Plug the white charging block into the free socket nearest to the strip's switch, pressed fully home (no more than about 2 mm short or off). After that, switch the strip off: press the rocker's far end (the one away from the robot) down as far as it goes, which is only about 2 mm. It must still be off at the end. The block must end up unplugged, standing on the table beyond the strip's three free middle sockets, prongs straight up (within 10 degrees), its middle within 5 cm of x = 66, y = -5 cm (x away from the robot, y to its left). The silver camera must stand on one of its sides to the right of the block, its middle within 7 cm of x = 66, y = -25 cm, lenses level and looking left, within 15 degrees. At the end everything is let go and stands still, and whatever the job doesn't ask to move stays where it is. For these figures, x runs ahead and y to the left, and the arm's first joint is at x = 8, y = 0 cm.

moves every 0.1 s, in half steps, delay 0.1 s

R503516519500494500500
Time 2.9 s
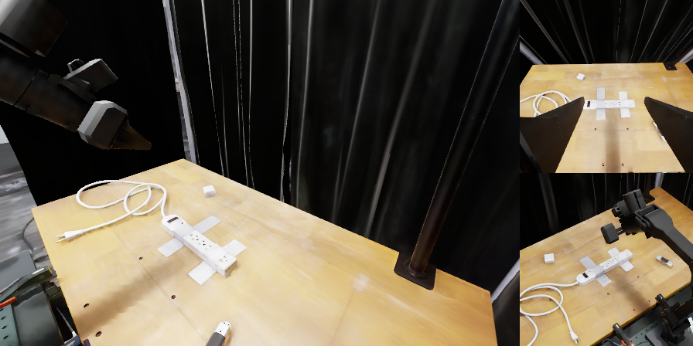C526 R442531347550566555575499434087

R504534538498488499500
R508558564497478497500
R510572581497472495500
R511584592497468495495
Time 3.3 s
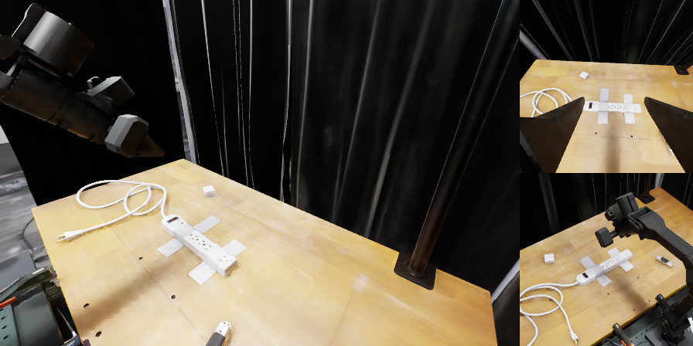C526 R444542358543567561583497444087

R510584594499470496495
R510584594499470496500
R512584594498470493500
R510584596500470494500
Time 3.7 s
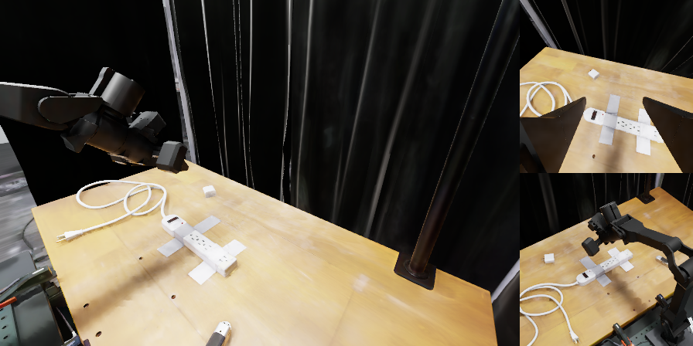C526 R446560376531566568593494463082

R512582596500470494500
R512582596502472494495
R512580596502472494495
R510582596502472494500
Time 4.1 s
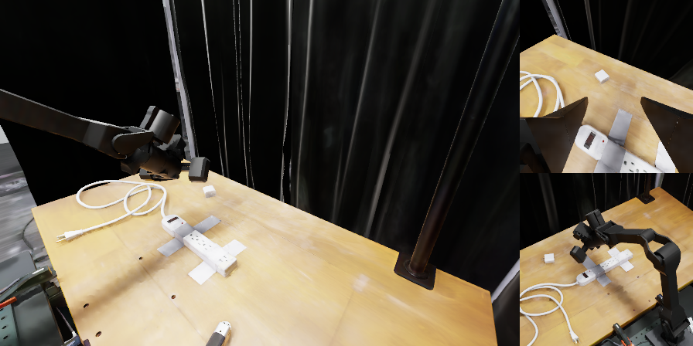C526 R448575393521565573598491480076

R512580596502472492500
R509576589502476492500
R511570584503480495500
R509550567503488497500
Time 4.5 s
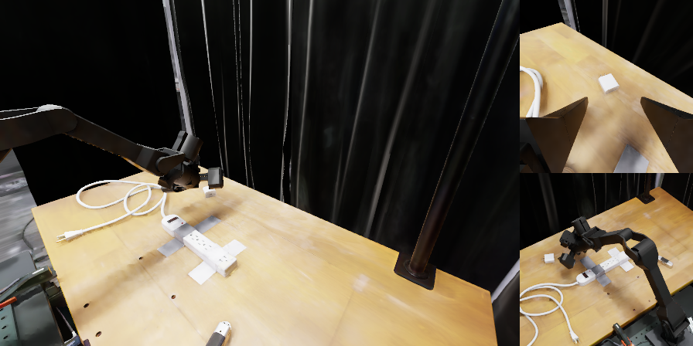C526 R451593413509564576599487499077

R507538553503492497500
R502526538
R502522530
R502508517
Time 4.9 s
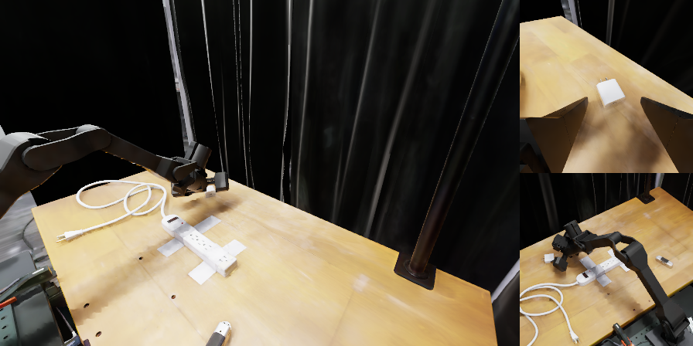C526 R451600420507563577599487502077

R500500506
hold
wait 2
R500510515500504500500
R496520530
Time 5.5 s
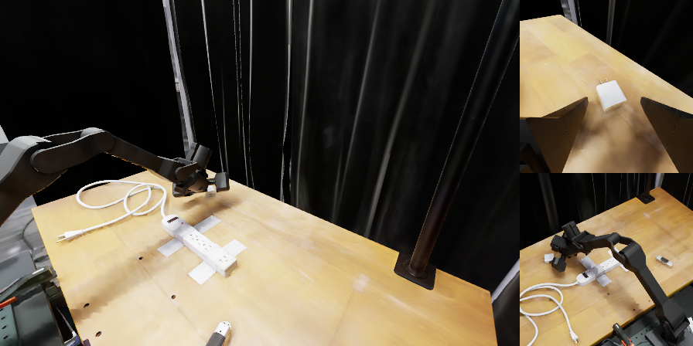C526 R452601423507563577599486502077

R497524534
R501522529500502500500
R502514517500502500460
R500504506500502500460
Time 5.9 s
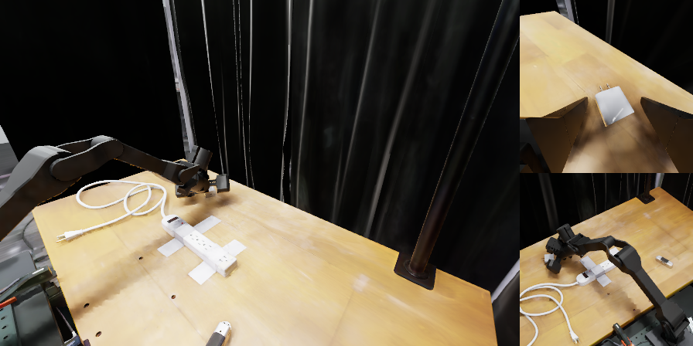C526 R451605428508563577599486500069

R500500500500500500468
R500500500500500500480
R499500502500500500480
R500500500500500500480
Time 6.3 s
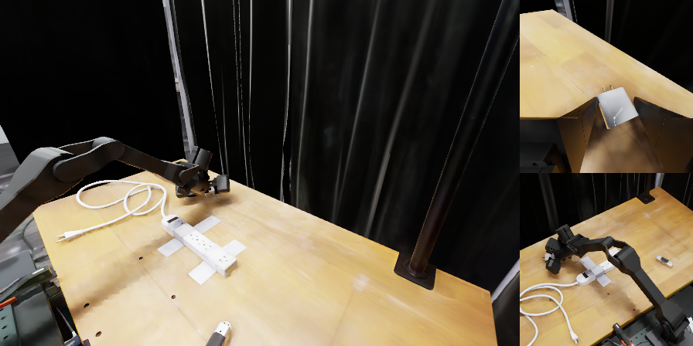C526 R451606428509563577599486500049

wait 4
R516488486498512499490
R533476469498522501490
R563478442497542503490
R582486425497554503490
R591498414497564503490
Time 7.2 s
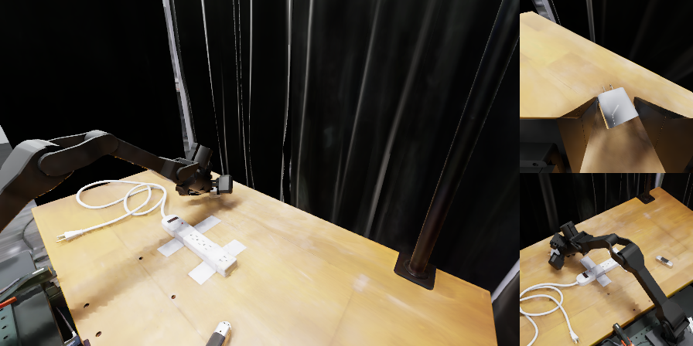C526 R462602418527565571596487475049

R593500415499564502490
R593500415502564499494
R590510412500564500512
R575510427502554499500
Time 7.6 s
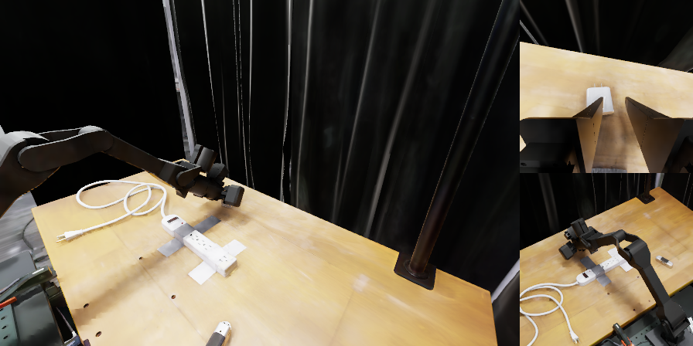C526 R480601402556565552576486436027

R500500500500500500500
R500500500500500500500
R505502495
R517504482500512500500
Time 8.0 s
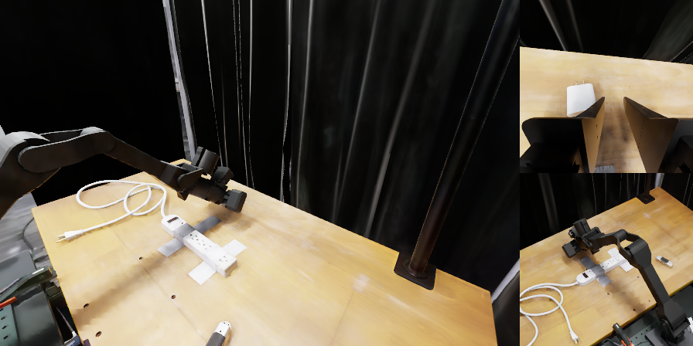C526 R484602398561564546569486429027

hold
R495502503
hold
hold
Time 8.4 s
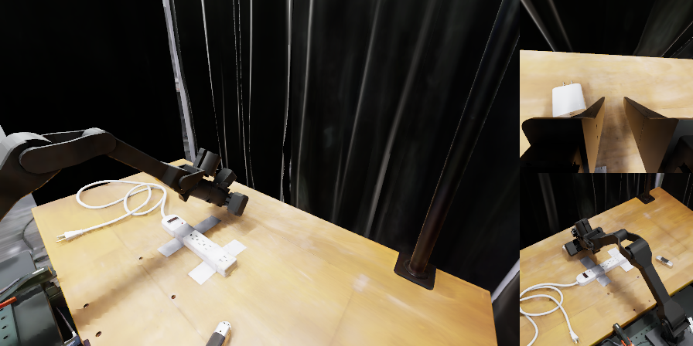C526 R484602398560565547570486430027

hold
hold
R486486513510488501511
R471470523519476499511
R454474540532460496521
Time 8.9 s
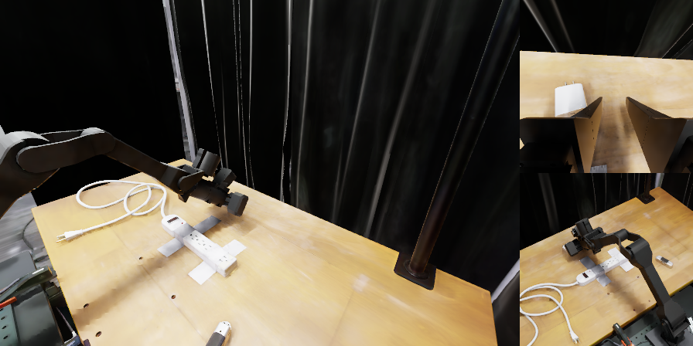C526 R481600400556562555575490434040

R446490548537452493516
R455512538531460494516
R466526526522470495505
R484532512511486497500
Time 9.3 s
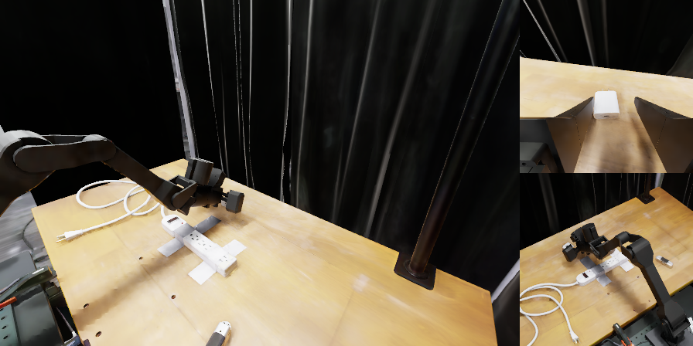C526 R473600407542546578589499454061

R495534503
R502520501
R502508501
hold
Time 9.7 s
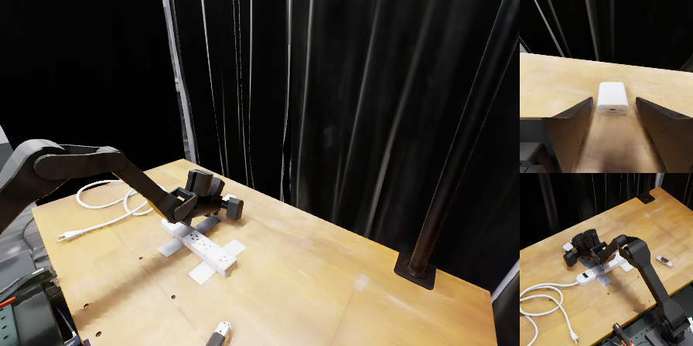C526 R472605408539544581590500457062

hold
hold
R507506514
R511516530500502500500
R508510523500502500466
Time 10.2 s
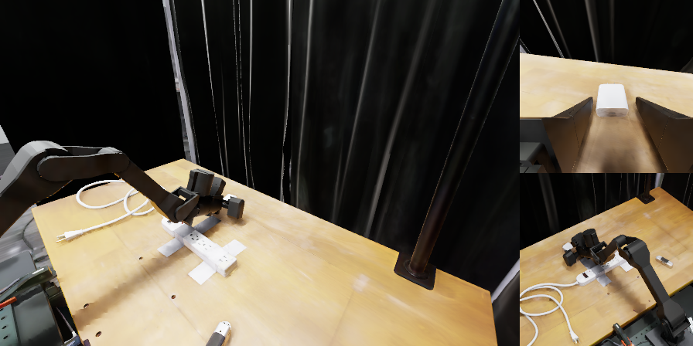C526 R473606410539543581590500457062

R502504509500502500466
R502500499500500500481
R500498500500500500492
R500500500500500500492
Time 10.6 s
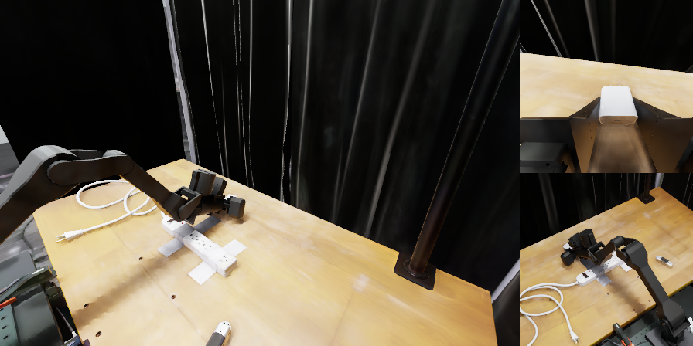C526 R473607412539544581590500456038

R500500500500500500492
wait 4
R497476487496504514490
R492454475495508528490
R485450448490520555490
R477456430486530575490
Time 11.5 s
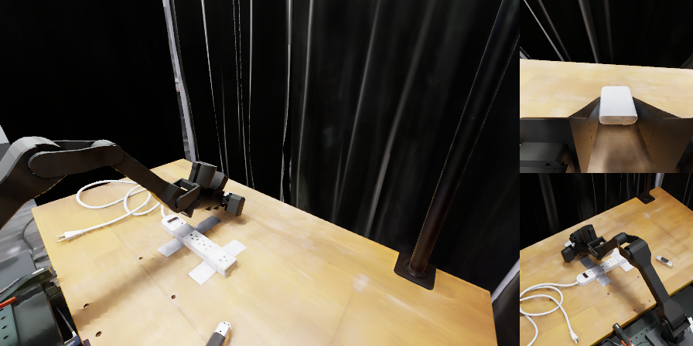C526 R472600407536553577586514450038

R473470421483538587490
R474478419481544586490
R474482419480548584490
R472484420478552581490
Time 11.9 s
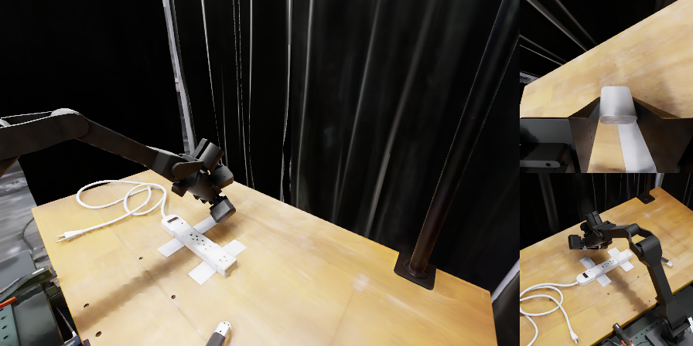C526 R467595393519577561553544428038

R472486420475556578490
R473486421472560575490
R473484421470562573490
R471488422469564570490
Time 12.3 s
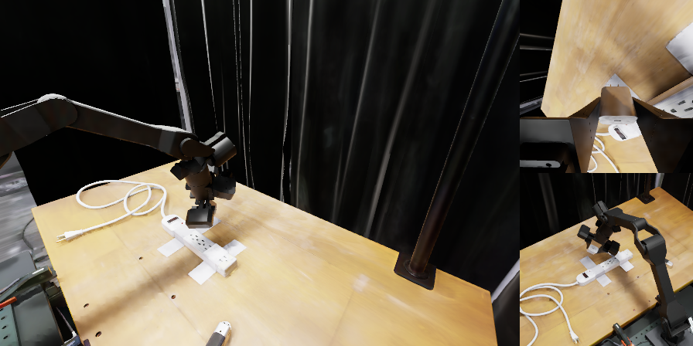C526 R461590376492591541486539409038

R473492429467562564490
R476496434468560560490
R484506452474544543490
R488512466482532528490
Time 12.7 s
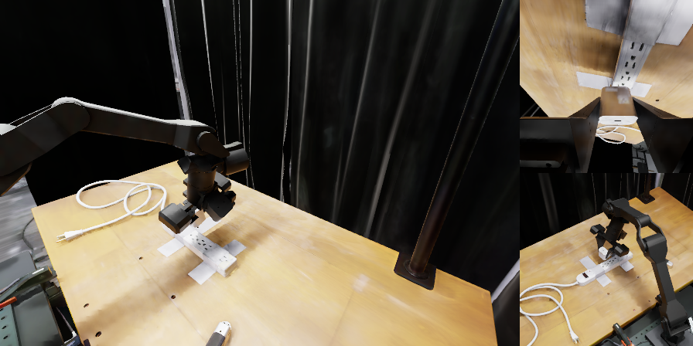C526 R457589363469591528441505420038

R494522484493514513490
R497526495498504506490
R500518500
R500506500
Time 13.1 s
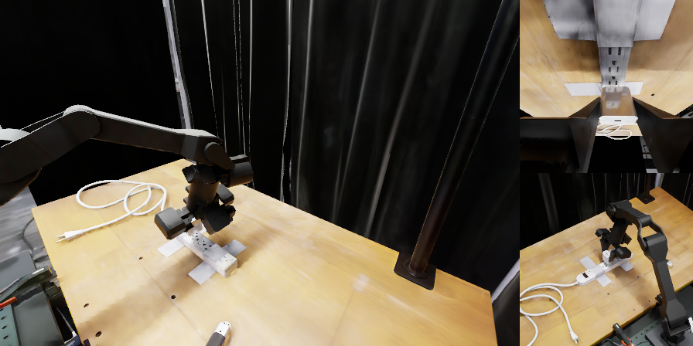C526 R456593361466590527436499423038

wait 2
R499500504
R496500509
R498506508
R497514503
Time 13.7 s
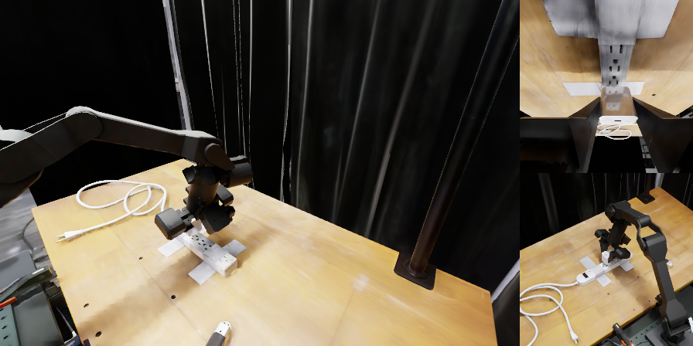C526 R455593362466590527437499423038

R500516500
R500512500
R500510500
R500514500
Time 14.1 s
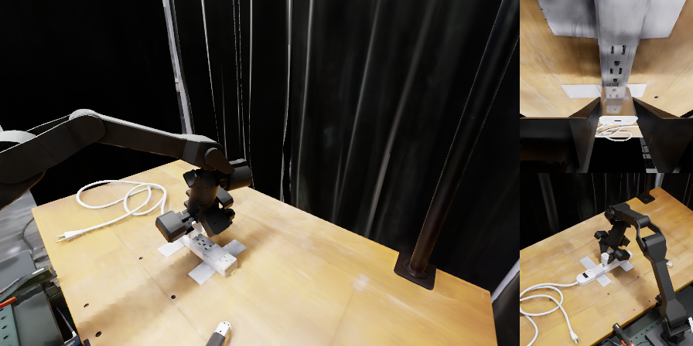C526 R455596362466590527437499423038

R500514500
R500512500
R500514500
R500514500
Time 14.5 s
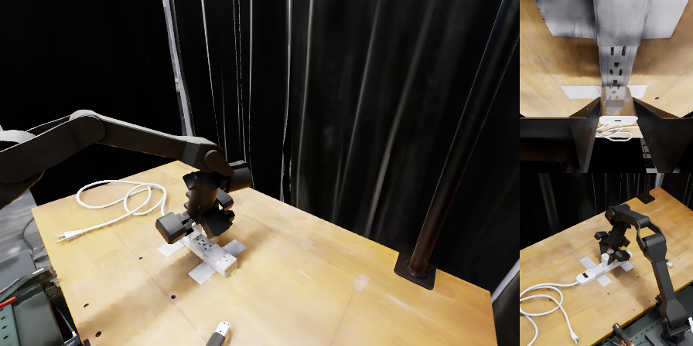C526 R455597362466590528436500423037

R500516500
R498518499
R500516500
R500514500
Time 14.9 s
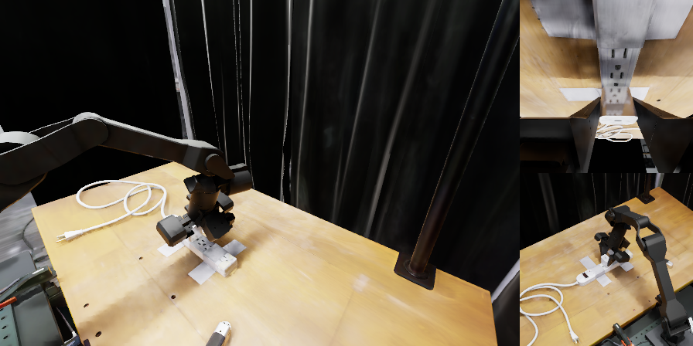C526 R455599362465590528436500423037

R498516499
R498516499
R498516499
R500518500
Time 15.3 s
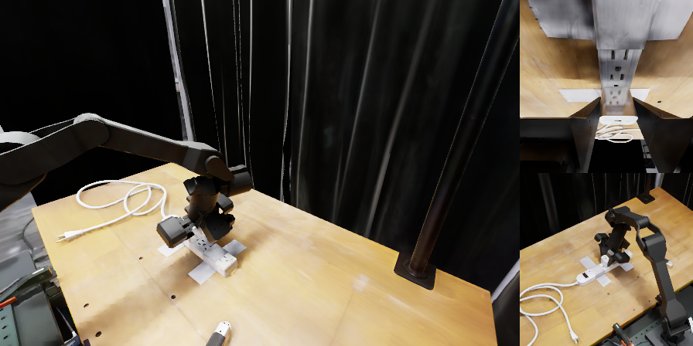C526 R455599362466590528436500423037

R498518499
R498514499
R498514499
R499516498
R498516499
R498514499
R499516498
R498516499
R498516499
R499518498
R499520498
R497522497
R497520497
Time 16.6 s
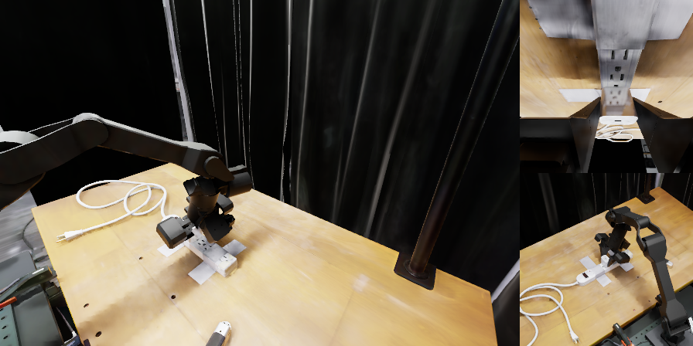C526 R455599362466589529436501423037

R497520497
R497518497
R499518498
R497520497
R496520499
R497520497
R497518497
R499506498496500501514
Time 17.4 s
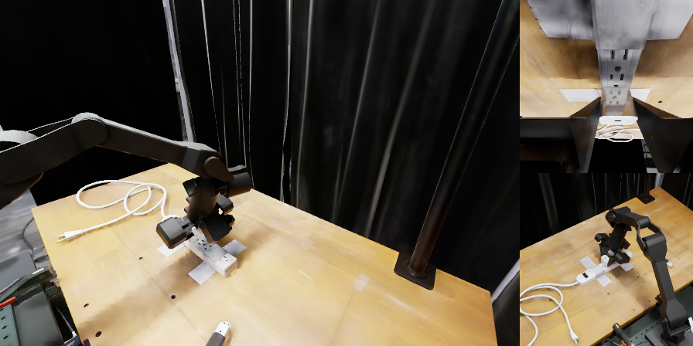C526 R455599362466589529436501423037

R500494500496500501509
R501498502496500499520
R499488502500500500511
R478486519502500499508
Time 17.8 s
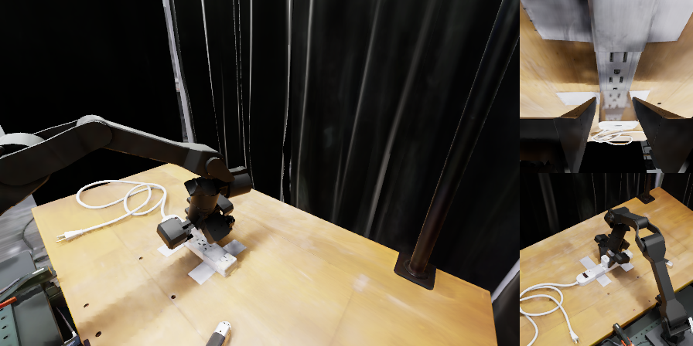C526 R455600362466590526436498423058

R455484536
R445486550502502492484
R449490551505504483484
R455496546508508479474
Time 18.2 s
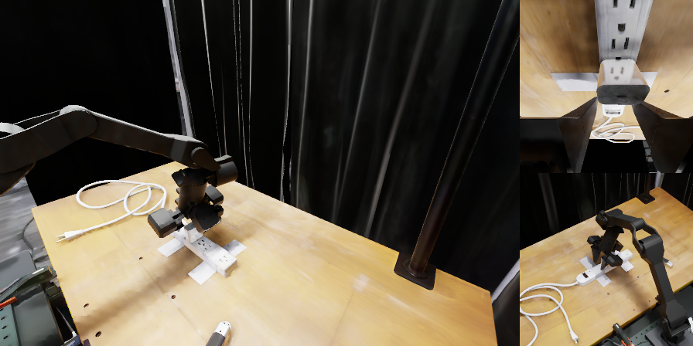C526 R447598369469591528436502423041

R460496543510508480488
R465496538511510482475
R467498537513510483500
R469506531509506488486
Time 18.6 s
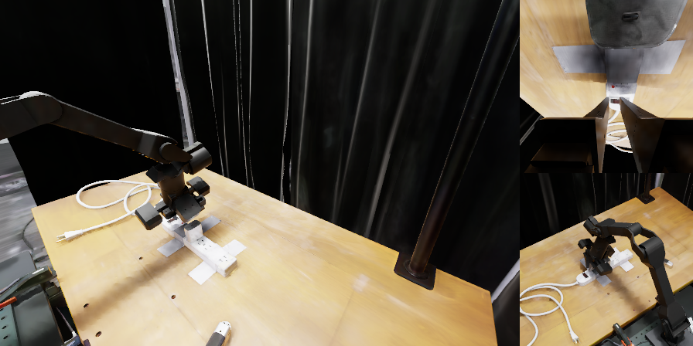C526 R438597378486592536432518428000

R470514529506504493500
R485508517
R497504505
hold
